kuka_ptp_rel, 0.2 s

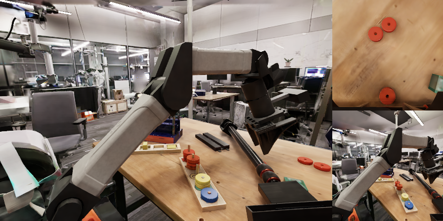R joints -14 139 139 -70 14 31, 494 -141 62, 28 -31 -91, -73 -68 1, 58. Camera -11 -314 276, 63 75 -21, 76 -64 -3

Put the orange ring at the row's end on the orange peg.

PTP_REL {A1 -0.64, A2 3.75, A3 4.38, A4 -2.01, A5 -1.19, A6 -0.21}
GRIP(58.6)
